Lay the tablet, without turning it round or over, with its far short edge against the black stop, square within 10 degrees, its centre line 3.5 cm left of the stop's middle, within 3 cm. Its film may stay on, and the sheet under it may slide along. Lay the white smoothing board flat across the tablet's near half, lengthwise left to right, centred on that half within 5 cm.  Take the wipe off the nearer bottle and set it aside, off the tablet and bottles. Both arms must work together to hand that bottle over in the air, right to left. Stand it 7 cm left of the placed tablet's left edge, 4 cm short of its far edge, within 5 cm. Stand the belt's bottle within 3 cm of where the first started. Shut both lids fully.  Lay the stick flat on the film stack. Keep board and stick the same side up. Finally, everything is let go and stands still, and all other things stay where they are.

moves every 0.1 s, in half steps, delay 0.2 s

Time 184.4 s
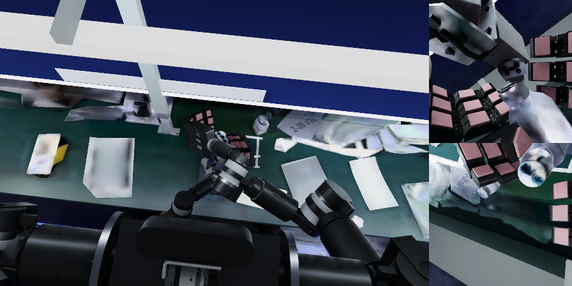C569 R509799366511599495478507597076e580762285 L510813363476570568426532441047e428768250

R517434494e519484530 L500540500
R553452489e550500521 L478546504500510502500
R585472485 L455546509500520502500
R573486486 L423534512500526500500e371544539
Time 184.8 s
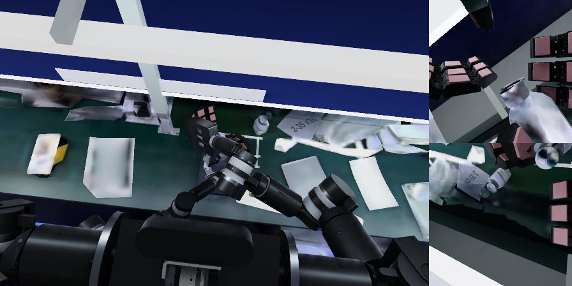C569 R513788365511599495478507597076e582760288 L509818364477570568425532442047e420772257

R553490489 L405518514500534500500e353538537
R543508484496500504500 L395518515498534502500
R540524480491502509500 L393522515496532502500
R555538472483504512506e562518480 L399524512496532504500
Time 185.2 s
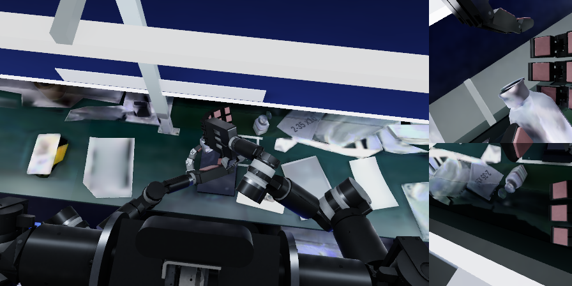C569 R527785361510599495477507597076e594763287 L493823366494570572414533461047e396779264

R569548465480502516506e577522470 L405524512494532505500
R582552461478504518507 L433530509496520502500
R588558457474506519506 L458538504496508504500e485496512
R588560457474504519508 L481544496492504505500
